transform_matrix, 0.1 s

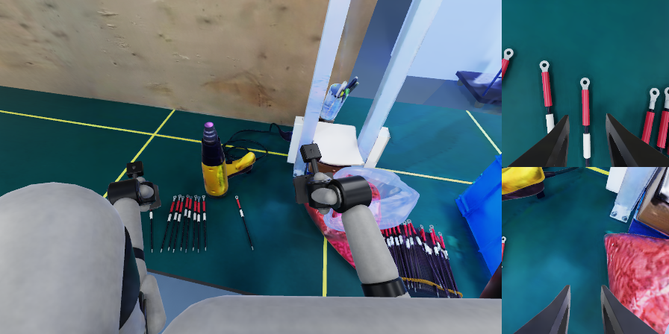R 523 -90 158, 69 15 -71, 22 -98 0, 26. L 542 382 51, 55 17 -82, 29 -96 0, 31. Base. Camera 66 60 690, 70 -1 -71, 1 -100 2
right matrix: 0.694 0.217 0.686 0.523 0.156 -0.976 0.151 -0.090 0.703 0.002 -0.712 0.158; gripper: 0.026
left matrix: 0.782 0.295 0.550 0.542 0.243 -0.956 0.166 0.382 0.574 0.004 -0.819 0.051; gripper: 0.031
base: 0.000 0.000 0.000

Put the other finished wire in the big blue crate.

right matrix: 0.695 0.265 0.668 0.524 0.192 -0.964 0.183 -0.062 0.692 0.001 -0.722 0.143; gripper: 0.031
left matrix: 0.780 0.295 0.551 0.537 0.243 -0.956 0.167 0.381 0.576 0.004 -0.817 0.050; gripper: 0.032
